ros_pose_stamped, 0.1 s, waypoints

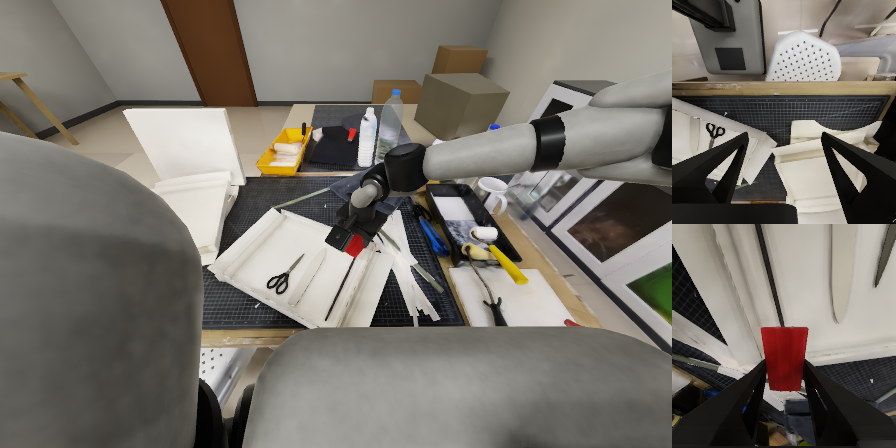R 408 2 79, 1 0 -100, 59 80 0, 43. L 226 408 155, 1 0 -100, 0 100 0, 89. Base. Camera 64 61 488, 70 0 -71, 0 -100 0
right_pose: {position: {x: 0.4080, y: 0.0023, z: 0.0788}, orientation: {x: 0.313, y: 0.950, z: 0.000, w: 0.005}}
right_gripper: {position: 0.0427}
left_pose: {position: {x: 0.2257, y: 0.4077, z: 0.1549}, orientation: {x: -0.002, y: 1.000, z: -0.001, w: 0.005}}
left_gripper: {position: 0.0892}
base: {forward: 0.0000, left: 0.0000, turn_left: 0.000}

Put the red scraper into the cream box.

right_pose: {position: {x: 0.3914, y: 0.0409, z: 0.0775}, orientation: {x: 0.305, y: 0.952, z: 0.000, w: 0.003}}
right_gripper: {position: 0.0395}
left_pose: {position: {x: 0.2261, y: 0.4068, z: 0.1549}, orientation: {x: -0.005, y: 1.000, z: -0.004, w: 0.003}}
